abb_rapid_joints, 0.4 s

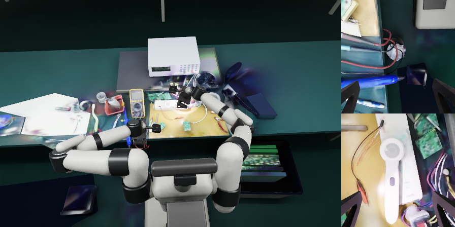R joints -45 27 -48 -86 2 41 -52, 556 -41 111, 19 41 -89, 97 -22 11, 89. L joints -54 72 -74 -141 -7 58 -57, 314 184 139, 3 0 -100, -100 -1 -3, 89. Camera -154 45 1169, 50 -2 -86, -5 -100 0
T_ROB_R: MoveAbsJ [-45.3,27.0,-47.9,-85.9,2.4,40.6,-51.6], vmax, fine, tool0;
T_ROB_R: g_MoveTo 89.3;
T_ROB_L: MoveAbsJ [-54.1,72.1,-73.7,-140.8,-7.0,58.2,-56.7], vmax, fine, tool0;
T_ROB_L: g_MoveTo 89.0;

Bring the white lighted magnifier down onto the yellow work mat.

T_ROB_R: MoveAbsJ [-44.9,26.7,-47.9,-85.8,2.7,40.8,-51.3], vmax, fine, tool0;
T_ROB_R: g_MoveTo 89.2;
T_ROB_L: MoveAbsJ [-54.1,71.8,-73.9,-141.0,-7.1,58.8,-56.6], vmax, fine, tool0;
